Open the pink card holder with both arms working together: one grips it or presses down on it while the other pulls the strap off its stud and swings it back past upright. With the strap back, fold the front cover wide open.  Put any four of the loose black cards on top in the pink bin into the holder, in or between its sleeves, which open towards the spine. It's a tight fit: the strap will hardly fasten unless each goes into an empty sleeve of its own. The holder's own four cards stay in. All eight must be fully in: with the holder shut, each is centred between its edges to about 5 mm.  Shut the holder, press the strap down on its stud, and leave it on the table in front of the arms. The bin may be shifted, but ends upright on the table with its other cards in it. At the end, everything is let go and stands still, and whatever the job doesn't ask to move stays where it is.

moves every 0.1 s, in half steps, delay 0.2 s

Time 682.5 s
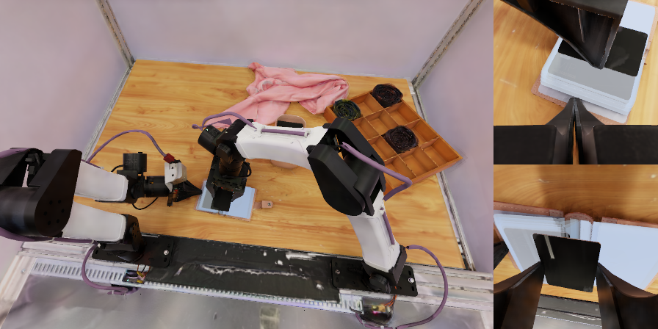C559 R479676328484599503597516483052 L462674330593532519519503402000

R502496500 L491518493491496507500
R500496500 L491518493493496509500
R502496500 L491518493493496509500
R500496500 L491518493491496507500
R500496500 L491518493491494507500
R500496500 L491518493491496507500
R500496500 L491518493491496507500
R500496500 L491518493493496509500
R500496500 L491518493491496507500
R500496500 L491518493491496507500
R500496502 L491518493491496507500
R498496502 L491518493491496507500
R498496502 L491518493493496507500
R498496500 L491518493491496507500
R498492502 L491518493491496507500
R498490504 L491518493491496507500
R498490504 L491518493493496507500
R496490504 L491518493491496507500
R494490505 L491518493491496507500
R492490505 L491518493491496507500
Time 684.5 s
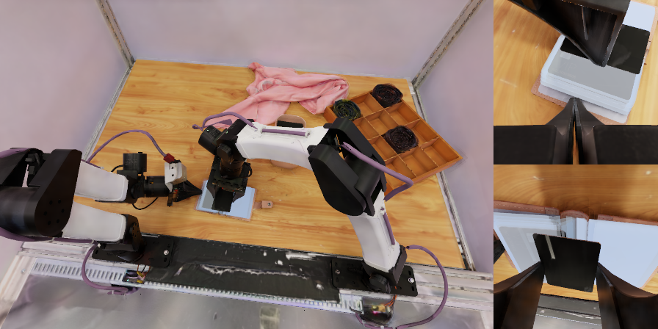C559 R480676327485599503597515483052 L462674330593532519519503402000

R492490505 L491518493491494507500
R493492507 L491518493491496507500
R494494505 L491518493491494507500
R494496505 L491518493493496509500
L491518493491496507500
L491518493493496509500
L491518493491494507500
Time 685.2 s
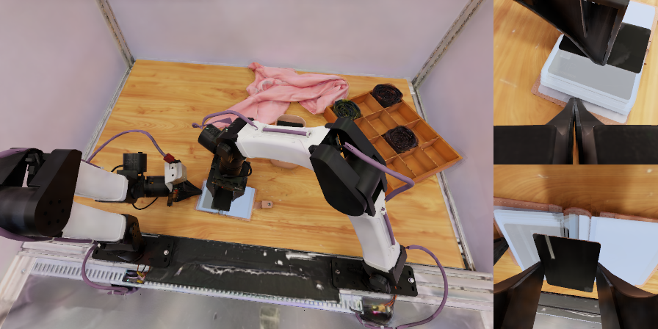C559 R479675328484599503597516483052 L462674330593532519519503402000

L491518493491494507500
R500502500500500500514 L491518493491496507500
R500502500500500500510 L491518493493496509500
R500502500500500500507 L491518493493496509500
L491518493491496507500
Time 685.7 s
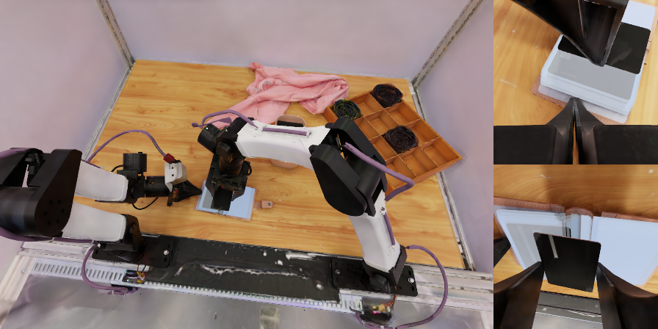C559 R479675328484599503597516483063 L462674330593532519519503402000

L491518493491496507500
L491518493491496507500
L491518493491496507500
L491518493491494507500
L491518493491496507500
L491518493491496507500
L491518493493496509500
L491518493491496507500
L491518493491494507500
L491518493491496507500
L491518493491496507500
R502504502499500494500 L491518493493496509500
R502504504499500486500 L491518493491496507500
R508504503499500486500 L491518493491494507500
R520512500497500484500 L491518493491496507500
R537532491494500482500 L491518493491496507500
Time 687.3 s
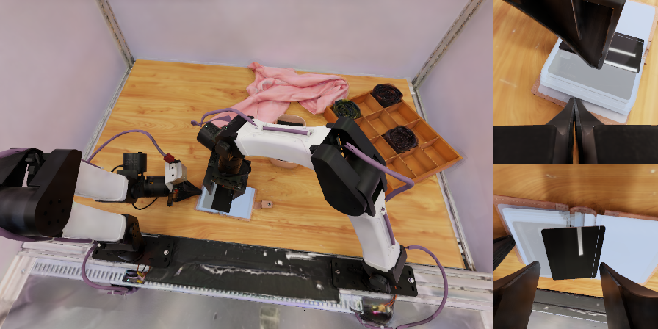C559 R477671330483598505597518483062 L462674330593532519519503402000

R543536486492500483500 L491518493493496509500
R537534487493500485500 L491518493491496507500
R533532485493500487500 L491518493491494507500
R525524490495500488500 L491518493491496507500
R525524490495500488500 L491518493491496507500
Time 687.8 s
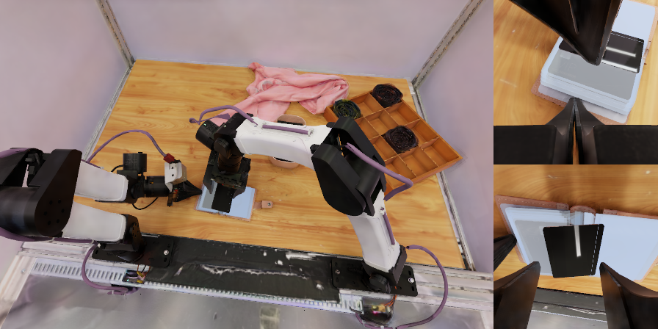C559 R479672329485599504598515484062 L462674330593532519519503402000

R523522492495500490500 L491518493493496509500
R523522492495502490500 L491518493491496507500
R521522492495502490500 L491518493491494507500
R516516495497502492500 L491518493491494507500
R510510497497500494500 L491518493491496507500
R506510497 L491518493493496509500
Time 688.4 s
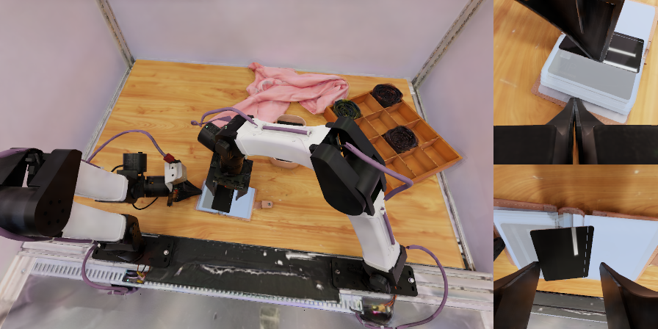C559 R481674328488599503598512483062 L462674330593532519519503402000

R504508498 L491518493493496509500
R502508498 L491518493491494507500
R500508500 L491518493491494507500
R500504500 L491518493491496507500
L491518493493496509500
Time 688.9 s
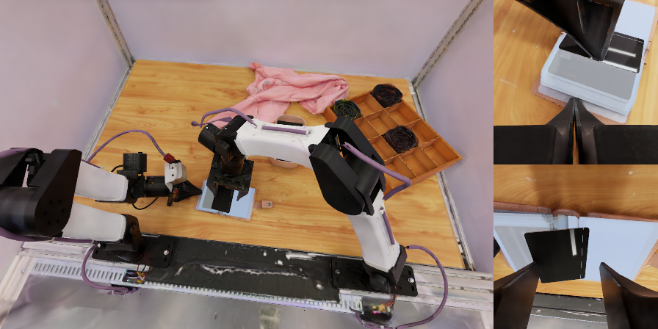C559 R482675328490599502598511483062 L462674330593532519519503402000

L491518493493496509500
L491518493491496507500
L491518493491494507500
L491518493491496507500
L491518493491496507500
R498490500 L491518493493496509500
R498482500 L491518493491494507500
R492480503 L491518493491494507500
R484480505 L491518493491496507500
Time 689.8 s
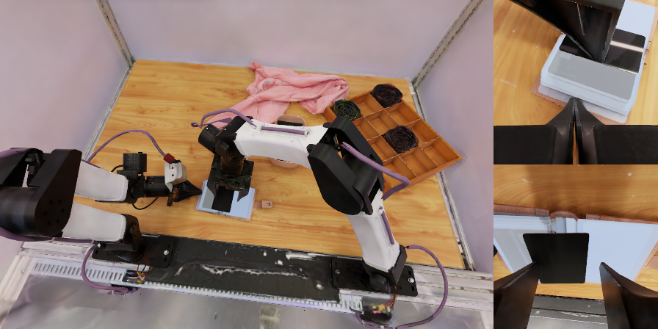C559 R482675328490600502598510483062 L462674330593532519519503402000

R475482508 L491518493493496509500
R471488509 L491518493493496509500
R474496504 L491518493491494507500
R482502502 L491518493491494507500
R488504501 L491518493491496507500
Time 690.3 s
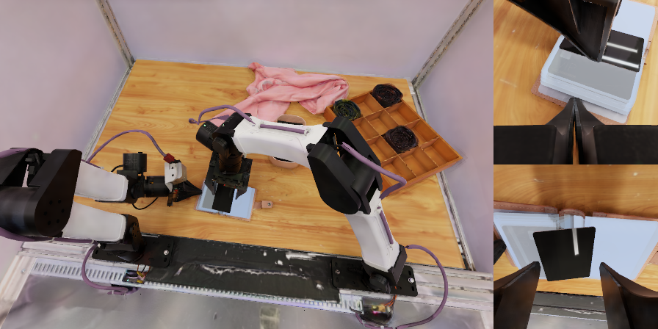C559 R480674329490599502598510483062 L462674330593532519519503402000

R488504501 L491518493493496509500
R488504501 L491518493493496509500
R490504501 L491518493491496507500
R490504499 L491518493491494507500
R490502499 L491518493491496507500
R490502499 L491518493491496507500
R490502499 L491518493493496509500
R490502499 L491518493491496507500
R490500501 L491518493491494507500
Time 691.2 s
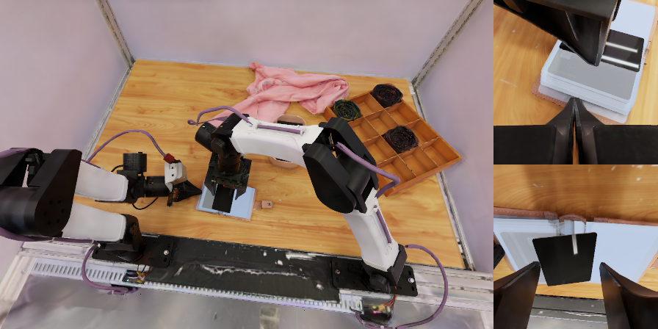C559 R480675329491600501598509483062 L462674330593532519519503402000

R490498501 L491518493491496507500
R490496501 L491518493491496507500
R492496501 L491518493493496509500
R494496503 L491518493491496507500
R496496502 L491518493491496507500
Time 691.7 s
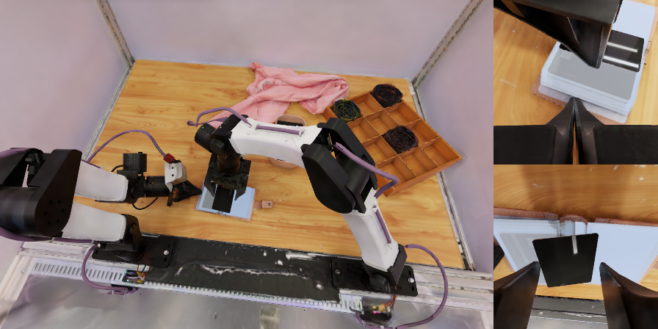C559 R480676329491600501598509483062 L462674330593532519519503402000

R498496504 L491518493491496507500
R498498504 L491518493491496507500
R498498504 L491518493491496507500
R500498502 L491518493491496507500
L491518493491496507500
L491518493493496507500
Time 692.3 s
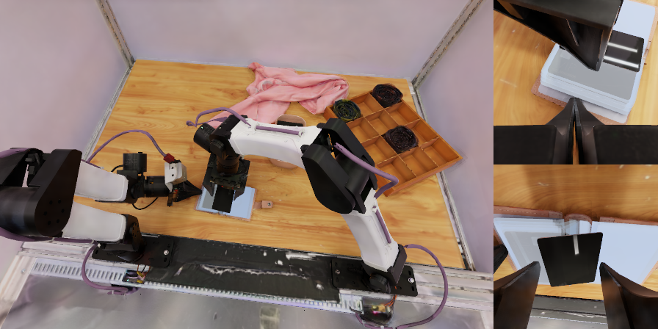C559 R479675329490599502598510483062 L462674330593532519519503402000

L491518493491496507500
R508500499 L491518493491496507500
R514502499 L491518493491496507500
R514502499 L491518493491496507500
R518502496 L491518493491496507500
R520500494 L491518493491496507500
R523498492 L491518493491496507500
R527498490 L491518493491496507500
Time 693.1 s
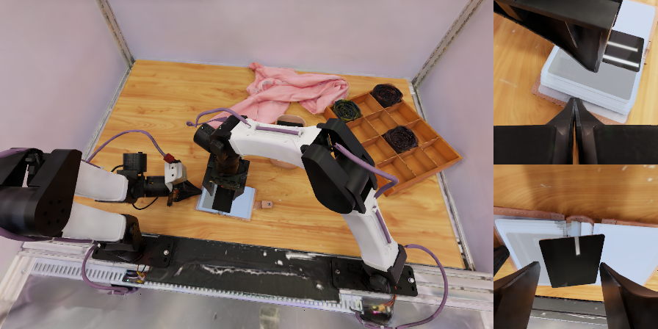C559 R479676329490599502598511483062 L462674330593532519519503402000

R527498490 L491518493491496507500
R527498490 L491518493491496507500
R527498490497500494500 L491518493491496507500
R527498490497500494500 L491518493493496507500
R523498492497500494500 L491518493491496507500
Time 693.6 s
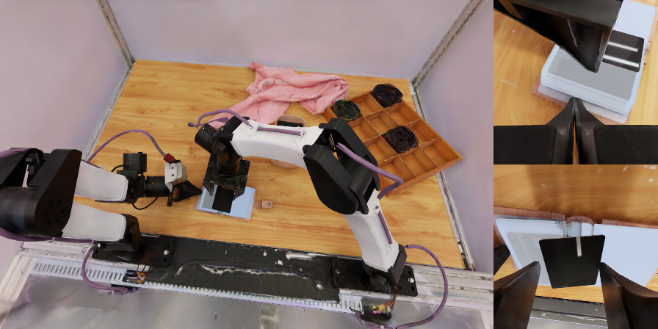C559 R479676329488599504598513483061 L462674330593532519519503402000

R521498492497500492500 L491518493491496507500
R521498492495500492500 L491518493491496507500
R521500492495500492500 L491518493491496507500
R519500492495500492500 L491518493491496507500
R516500495497500494500 L491518493491496507500
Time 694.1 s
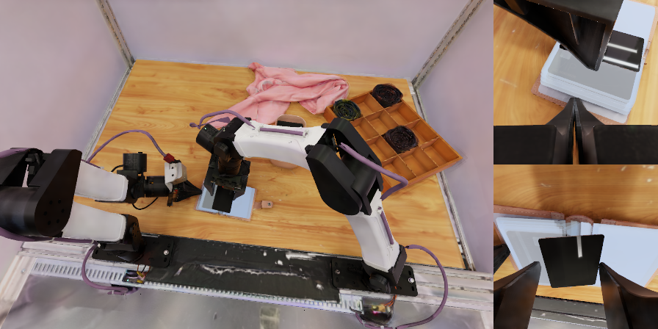C559 R480676329487599504598513483060 L462674330593532519519503402000

R494498501 L491518493491496507500
R484498501504496504500 L491518493493496507500
R482498504505496506500 L491518493491496507500
R482498506505498506500 L491518493491496507500
R485498507505498506500 L491518493491496507500
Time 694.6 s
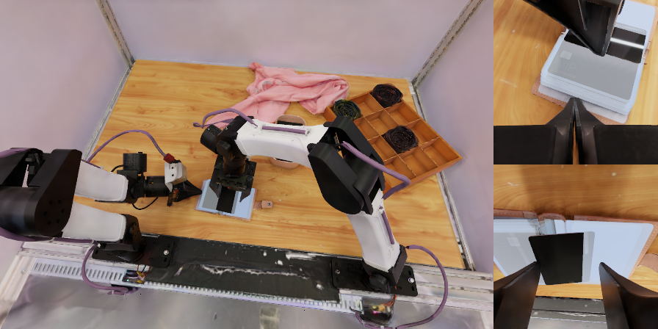C559 R484676328493600501598508482060 L462674330593532519519503402000

R485498507505498506500 L491518493491496507500
R489498507 L491518493493496507500
R488498505 L491518493493496507500
R488498505 L491518493491496507500
R488498505 L491518493491496507500
R488498505 L491518493491496507500
R490498505 L491518493491496507500
R490498505 L491518493491496507500
R490498505 L491518493491496507500
R490498505 L491518493493496507500
R498498502500500502506 L491518493493496507500
R506498501500500500506 L491518493491496507500
R514498501500502498512 L491518493491496507500
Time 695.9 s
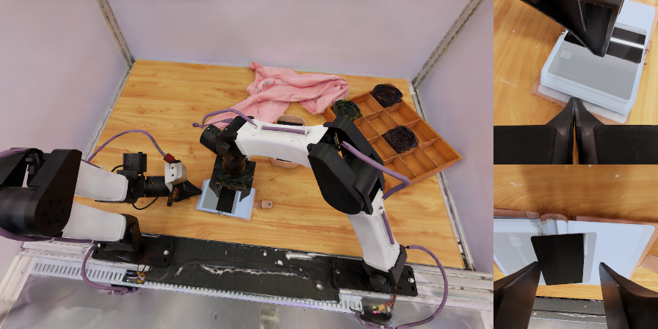C559 R483676328492600502598508483062 L462674330593532519519503402000

R524498498497502494508 L491518493491496507500
R526498498497502492506 L491518493493496507500
R533500493495502490509 L491518493493496507500
R539500492495502490509 L491518493491496507500
R541500492495502490513 L491518493491496507500
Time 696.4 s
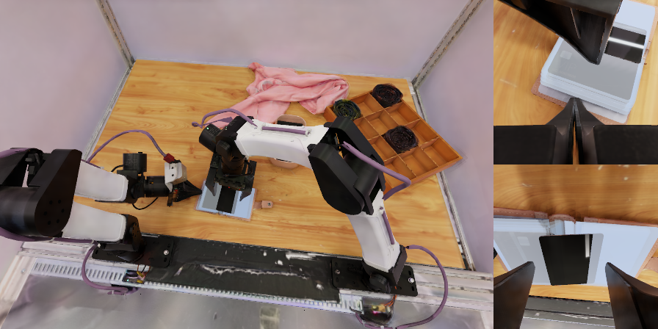C559 R482675329490599504598510483075 L462674330593532519519503402000

R543502488495500490507 L491518493491496507500
R537504487493500495505 L491518493491496507500
R533504487494500499500 L491518493493496507500
R531504487494500499500 L491518493491496507500
R529506489494500497500 L491518493491496507500
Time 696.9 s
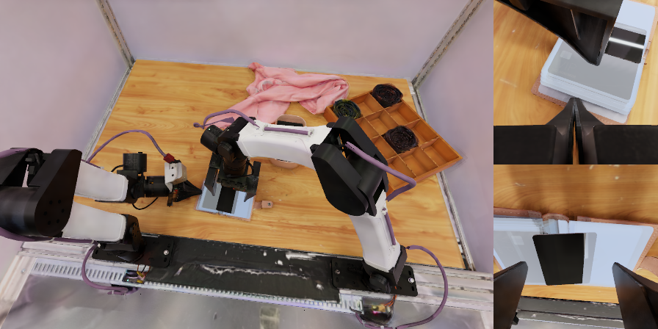C559 R484675328490599505598510484088 L462674330593532519519503402000

R529506489491500495500 L491518493491496507500
R529506489491500495500 L491518493493496507500
R527506490491500495500 L491518493491496507500
R527506490491502495500 L491518493491496507500
R519506488491500495500 L491518493491496507500
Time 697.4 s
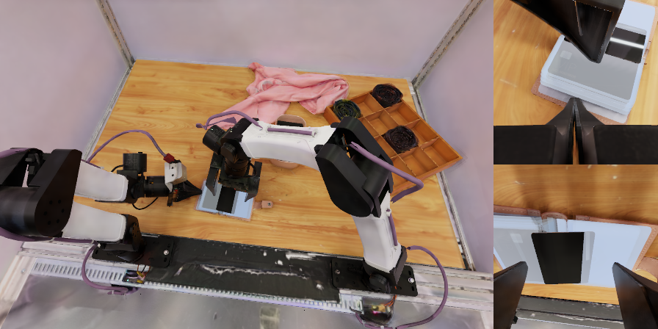C559 R485675328489599506598512484088 L462674330593532519519503402000

R515506487493500495500 L491518493491494507500
R511504487493500495500 L491518493491496507500
R507504489496500496500 L491518493491496507500
R507504491 L491518493493496509500
R503504494 L491518493491496507500
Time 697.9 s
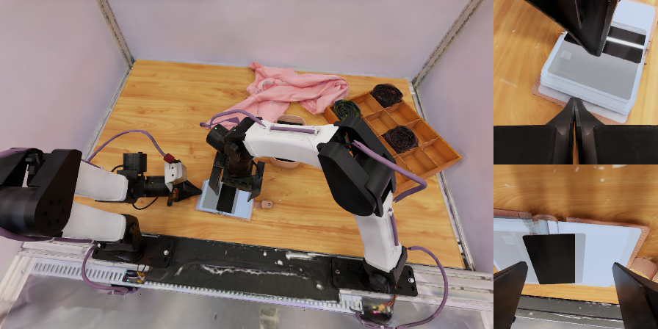C559 R487675328490599504598511483088 L462674330593532519519503402000

L491518493491496507500
R496500500 L491518493491496507500
R496500502 L491518493491494507500
R496500502 L491518493493496507500
R496500502 L491518493491496507500
R496500502 L491518493493496509500
R496500502 L491518493491496507500
R496500502 L491518493491496507500
L491518493491496507500
R496502502 L491518493491496507500
R498506500 L491518493491494507500
R496506500500500502494 L491518493491494507500
R494506501500500502494 L491518493491496507500
R494506503500500500488 L491518493493496509500
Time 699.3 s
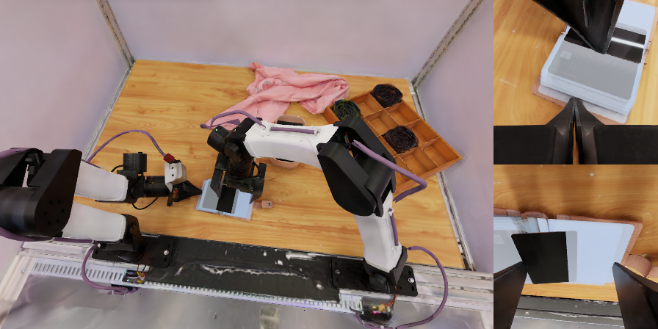C559 R488676327491600502598509483087 L462674330593532519519503402000

R492506503500500500492 L491518493493496509500
R490506505500500502495 L491518493491496507500
R490506505 L491518493491496507500
R491506507 L491518493491494507500
R491506507 L491518493491496507500
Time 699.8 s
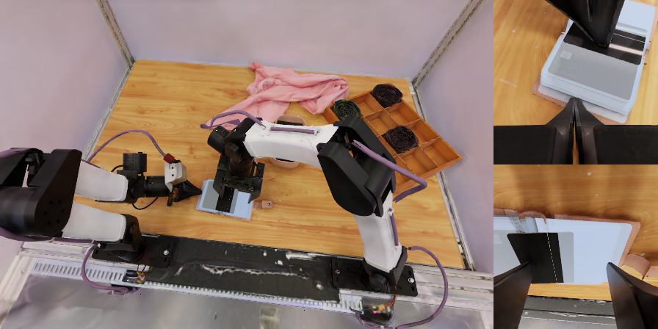C559 R488676327492600502598509483076 L462674330593532519519503402000

R491506507 L491518493491496507500
R490506505 L491518493493496509500
R490506505 L491518493491496507500
R490504505 L491518493491496507500
R491504507 L491518493491496507500
R493504507 L491518493491496507500
R495504507 L491518493491496507500
R494504505 L491518493491494507500
R494504505 L491518493493496507500
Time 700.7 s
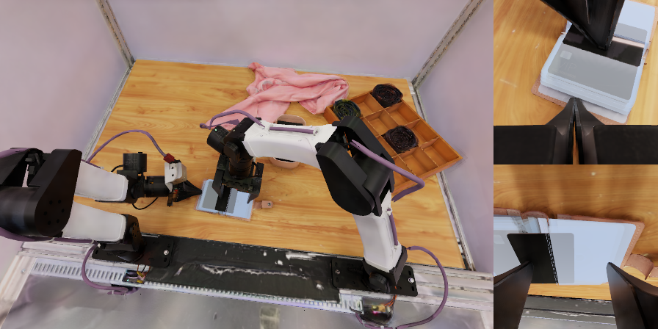C559 R487676327491600501598509483076 L462674330593532519519503402000

R494504505 L491518493491496507500
R496504504 L491518493493496509500
R496504504 L491518493491494507500
R496504504 L491518493491494507500
R496502504501500508505 L491518493491496507500
R498502504499498516505 L491518493493496509500
R494498503500498522512 L491518493493496509500
R492498503504498524509 L491518493491496507500
R490500501506498518506 L491518493491494507500
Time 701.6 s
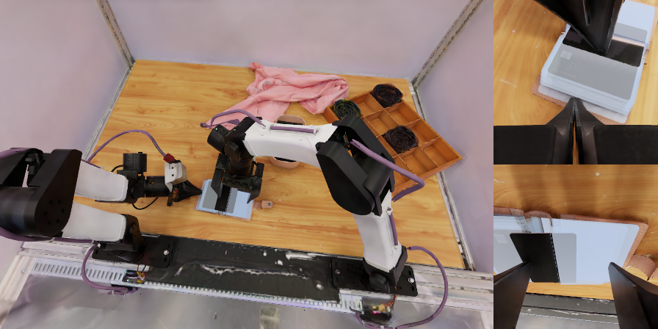C559 R487676327486599500598513483082 L462674330593532519519503402000

R490502501505498510500 L491518493491496507500
R488504503505498506500 L491518493491496507500
R486504505505498506500 L491518493493496509500
R489504507505498506500 L491518493491496507500
R489504507505498506500 L491518493491494507500
R489504507505498506500 L491518493491494507500
R489504507505498506500 L491518493491496507500
R489504507505498506500 L491518493493496509500
R489504507505498506500 L491518493493496509500
R489504507505498506500 L491518493491494507500
R489504507505498506500 L491518493491496507500
R489508507504498496500 L491518493491496507500
R486512505501498486500 L491518493493496509500
R488512505500498482500 L491518493491496507500
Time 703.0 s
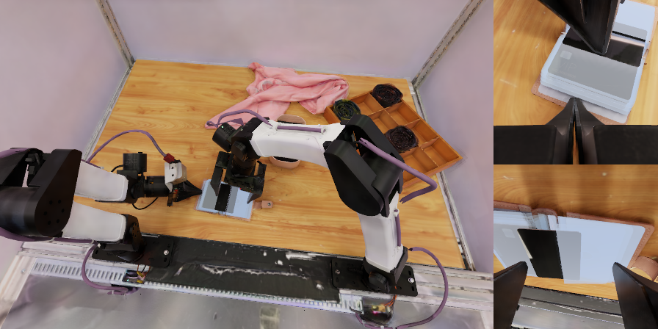C559 R486675327481598500597518482088 L462674330593532519519503402000

R494514501502498482500 L491518493491496507500
R506514497504498480500 L491518493491496507500
R506514499504500482500 L491518493491494507500
R508512499503500484500 L491518493491496507500
R508510499503502488500 L491518493491496507500
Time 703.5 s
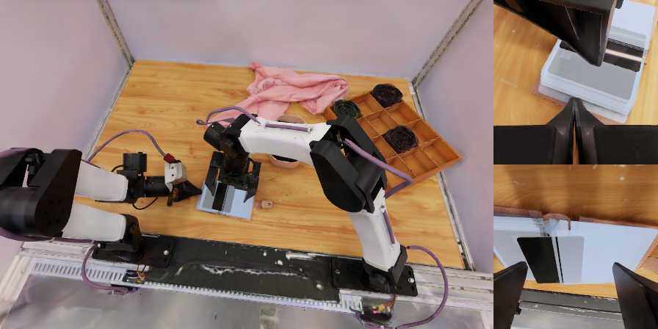C559 R483676328489599497598510484088 L462674330593532519519503402000

R508510499505502491500 L491518493493496509500
R508508499505502491500 L491518493491496507500
R508508499505502491500 L491518493491494507500
R508508499505502493500 L491518493491496507500
R508508499505502493500 L491518493491496507500
R508508499505502493500 L491518493493496509500
R514510499505502493494 L491518493491496507500
R520512498505502493494 L491518493491494507500
R520512498505502493495 L491518493491496507500
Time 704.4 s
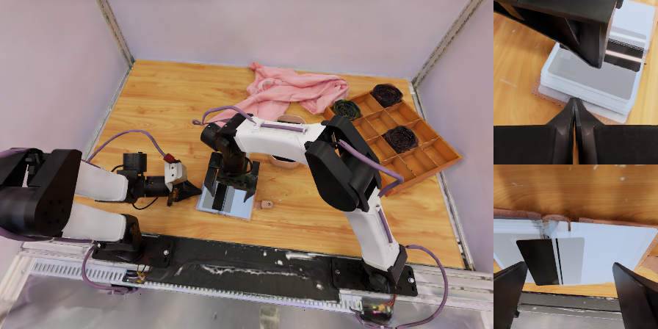C559 R483676328491600497598508484087 L462674330593532519519503402000

R520512498506502495492 L491518493491496507500
R522512498506502495493 L491518493493496509500
R524512498506502495489 L491518493493496507500
R524512498504502496492 L491518493491494507500
R524512498504502496489 L491518493491496507500
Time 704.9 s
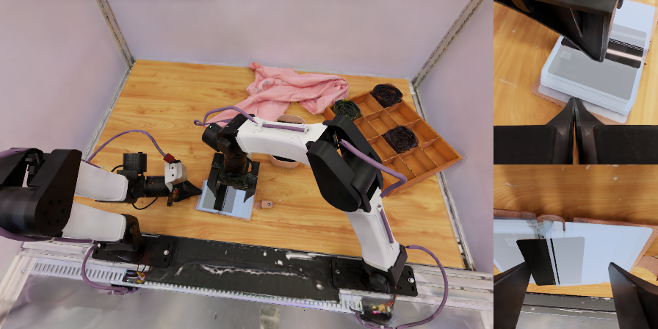C559 R485676328491600497598508484077 L462674330593532519519503402000

R524512498504500496493 L491518493491496507500
R522512496504500496495 L491518493493496509500
R520512498506500495500 L491518493493496507500
R518512498504500496500 L491518493491494507500
R518512498504500496500 L491518493491496507500
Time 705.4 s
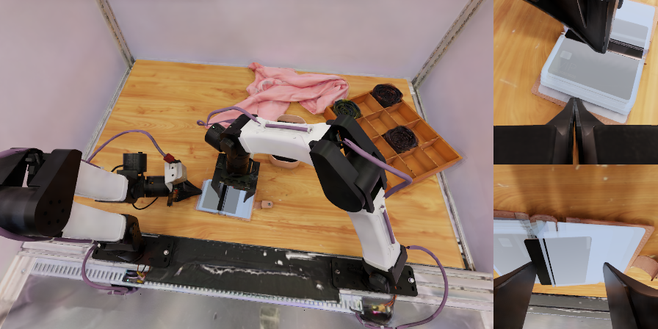C559 R486676327491600497598508483068 L462674330593532519519503402000

R518510498503500494500 L491518493491496507500
R518510496503500494500 L491518493493496509500
R518512496503500494500 L491518493491494507500
R518512498503500494500 L491518493491494507500
R520510498504500496494 L491518493491496507500
R522510498504500496494 L491518493493496509500
R524510498504500496490 L491518493493496509500
R522510498506500497493 L491518493491494507500
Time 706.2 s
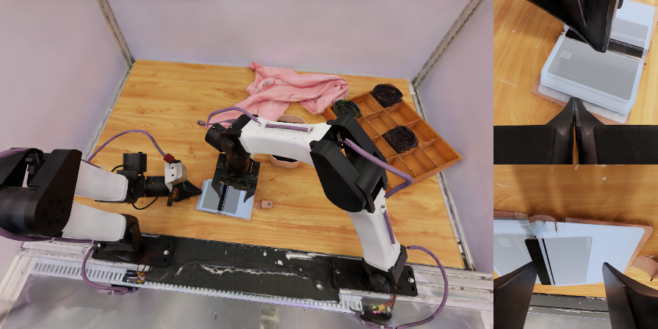C559 R486676327491600497598508483064 L462674330593532519519503402000

R522510496506500497490 L491518493491494507500
R522510498506500497493 L491518493491496507500
R520510498504500498495 L491518493493496509500
R518510498 L491518493493496509500
R516510499 L491518493491496507500
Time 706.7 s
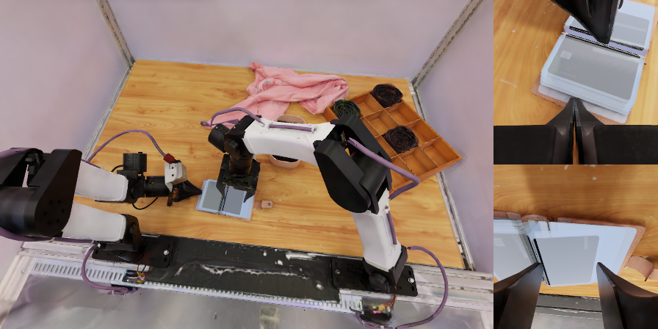C559 R487676327490599498598509483055 L462674330593532519519503402000

R516510497 L491518493491494507500
R516510497 L491518493491496507500
R516510497 L491518493491496507500
R516510497 L491518493493496509500
R516510497 L491518493491496507500
R510508497504500502500 L491518493491494507500
R504506500505500506500 L491518493491496507500
R504506500505500506500 L491518493491496507500
R500506500505500510500 L491518493493496509500
R498504500505500514500 L491518493491496507500
R496504500506500518500 L491518493491496507500
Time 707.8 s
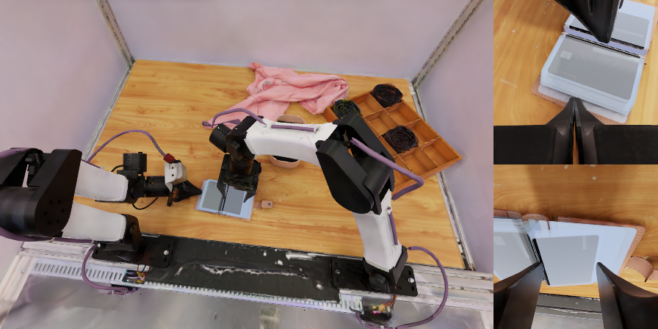C559 R487676327488599499598511483055 L462674330593532519519503402000

R492504503508500517500 L491518493491496507500
R494504503507500513500 L491518493491496507500
R494506503507500509500 L491518493491496507500
R494506505505500508500 L491518493491496507500
R495506507505500506500 L491518493491496507500
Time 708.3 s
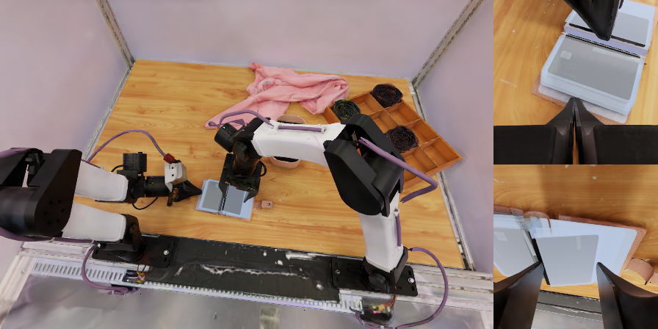C559 R487676327482598500597518483055 L462674330593532519519503402000

R495506507505500506500 L491518493491496507500
R494506505505500506500 L491518493491494507500
R494506505507500505500 L491518493491496507500
R494506505507500505500 L491518493491496507500
R496504502504500502506 L491518493493496509500
R498504502504498500506 L491518493493496507500
R500494502503498494505 L491518493491494507500
R506486499503498486500 L491518493491494507500
R506486499502498482500 L491518493491496507500
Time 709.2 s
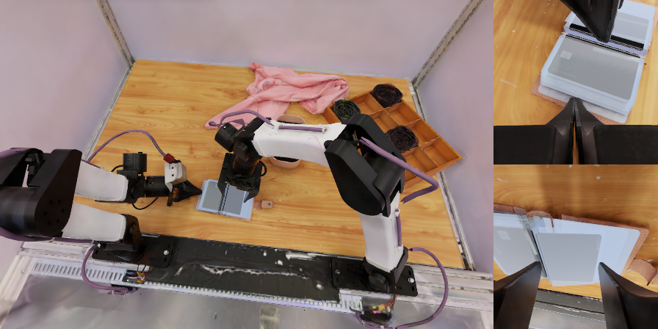C559 R487676327481598499597519483060 L462674330593532519519503402000

R508486499502498480500 L491518493493496509500
R510484501502500480500 L491518493493496509500
R510482499502500482500 L491518493491494507500
R512484499503500486500 L491518493491496507500
R512484497503500490500 L491518493491496507500
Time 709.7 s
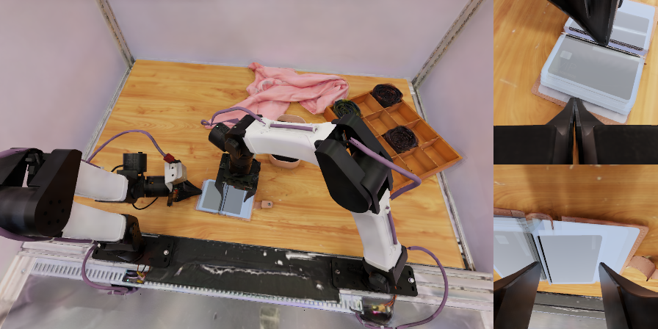C559 R487676328490600498598509484060 L462674330593532519519503402000

R512486495503500492500 L491518493493496509500
R512486495503502492500 L491518493491496507500
R511486493501502492500 L491518493491496507500
R509488493501502494500 L491518493491496507500
R510490495 L491518493493496507500
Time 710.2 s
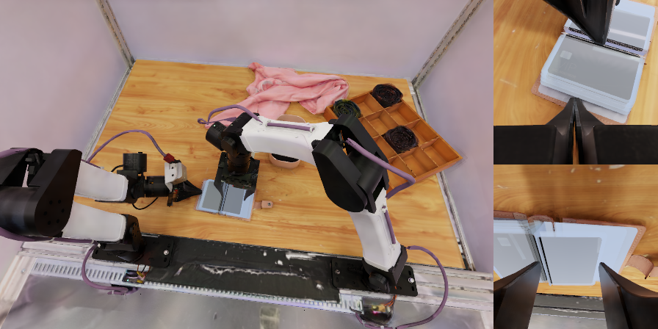C559 R487675328492600499598507484060 L462674330593532519519503402000

R510492497 L491518493491496507500
R506492497 L491518493491496507500
R502492500 L491518493491496507500
R500492500 L491518493491496507500
R498492500 L491518493491496507500
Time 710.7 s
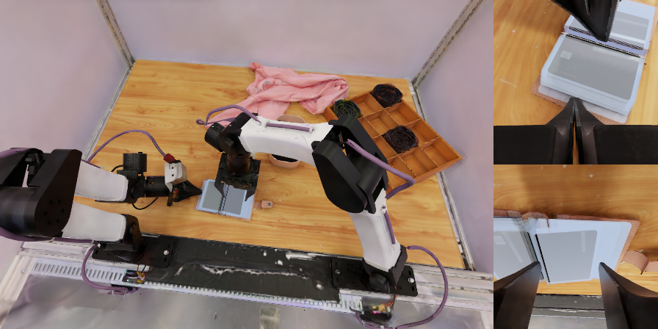C559 R488675327496600499599504483060 L462674330593532519519503402000

R498492502 L491518493493496507500
R498492500 L491518493491496507500
R498492500 L491518493491496507500
R498494500 L491518493491496507500
L491518493493496507500
L491518493491496507500
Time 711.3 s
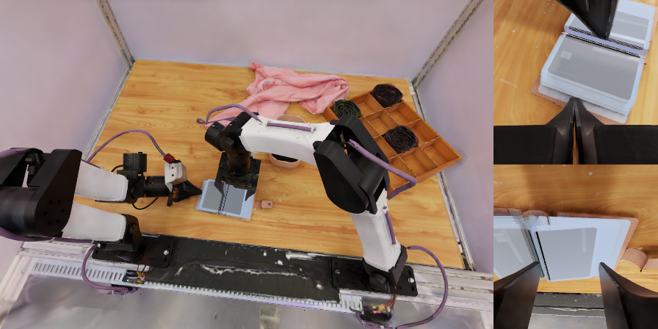C559 R488673328495600500598505483060 L462674330593532519519503402000

L491518493491496507500
R500504500 L491518493491494507500
R500504500 L491518493493496507500
R500504498 L491518493491496507500
L491518493493496509500
L491518493491496507500
R502504498 L491518493491496507500
R504508498 L491518493491496507500
R504512498 L491518493491496507500
R508516495 L491518493491496507500
R508518495 L491518493491496507500
R508520495 L491518493493496507500
R504516500 L491518493491496507500
R500512502 L491518493491496507500
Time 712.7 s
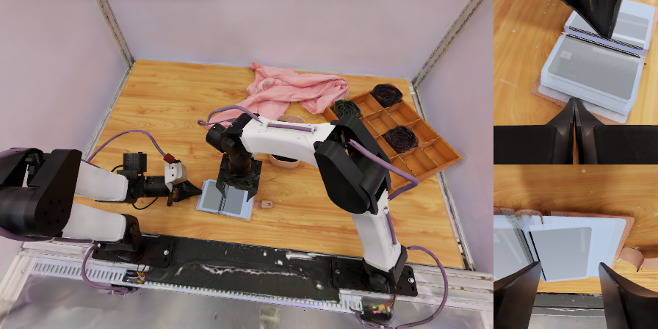C559 R489675327496600499599504483060 L462674330593532519519503402000

R500510502 L491518493491496507500
R500508502 L491518493491496507500
R500508502 L491518493491496507500
R500508502 L491518493491496507500
R500508502 L491518493491496507500
R500508502 L491518493491494507500
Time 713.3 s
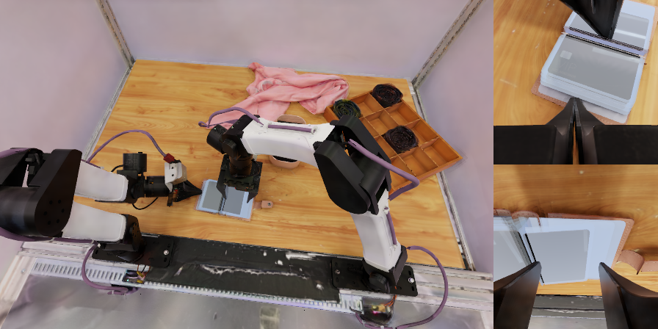C559 R489676326495600499599504483060 L462674330593532519519503402000

R502508502 L491518493491496507500
R502508502 L491518493491496507500
R502508502 L491518493493496509500
R502508502 L491518493491496507500
R502506500 L491518493491496507500
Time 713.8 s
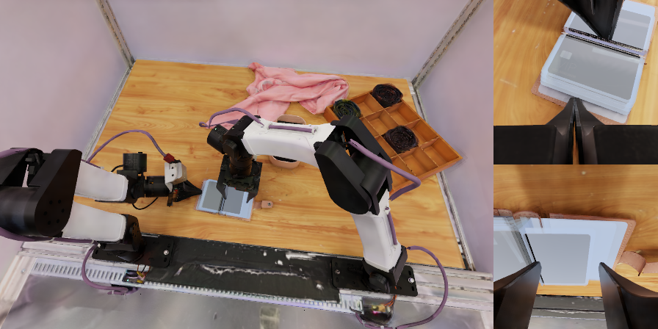C559 R489676327494600499598505483060 L462674330593532519519503402000

R500496500 L491518493491496507500
R496484500 L491518493491494507500
R494484503 L491518493491496507500
R492484503 L491518493491496507500
R492488503 L491518493493496507500
R492494505 L491518493491496507500
R494498505 L491518493491496507500
R496502502 L491518493491496507500
R498506500 L491518493491496507500
R500510500 L491518493491494507500
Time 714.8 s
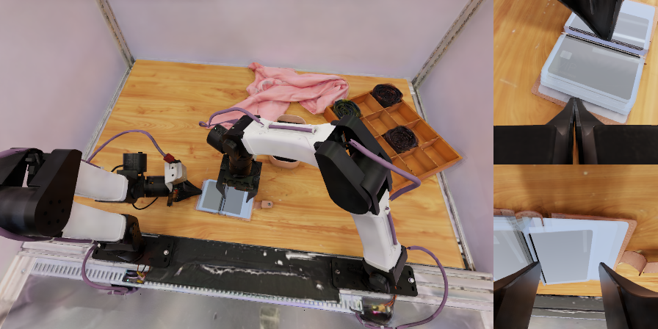C559 R489675327494600499598506483060 L462674330593532519519503402000

R500510500 L491518493491496507500
R502510500 L491518493491496507500
R502508498 L491518493493496509500
R504508498 L491518493491496507500
R504508498 L491518493491494507500
R504508498 L491518493491496507500
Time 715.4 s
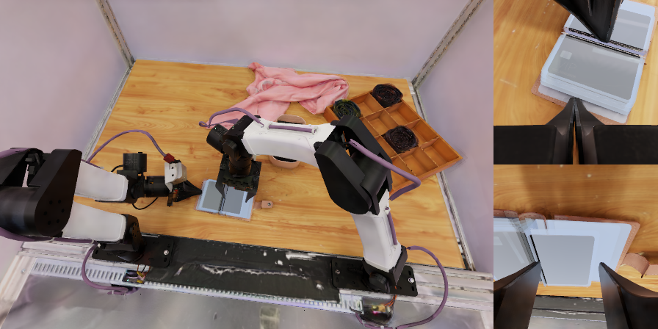C559 R488676327493600500598507483060 L462674330593532519519503402000

R504508498 L491518493491496507500
R504508498 L491518493493496509500
R504508498 L491518493491496507500
R504508498 L491518493491494507500
R504506498 L491518493491494507500
R504506498 L491518493491496507500
R504506500 L491518493493496509500
R504504500 L491518493493496509500
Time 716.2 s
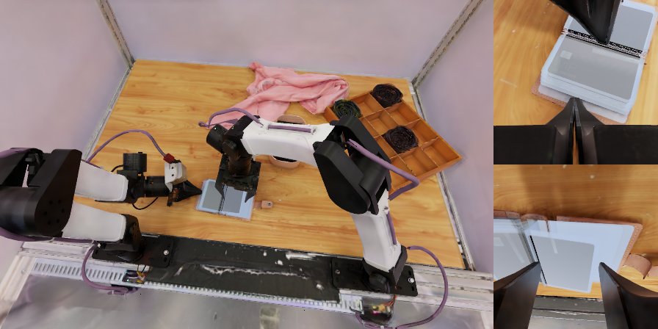C559 R487676327493600500598507483060 L462674330593532519519503402000

R506504499 L491518493491494507500
R506504499 L491518493491494507500
R508502499 L491518493491496507500
R506502499 L491518493493496509500
R504502500500500498495 L491518493493496509500
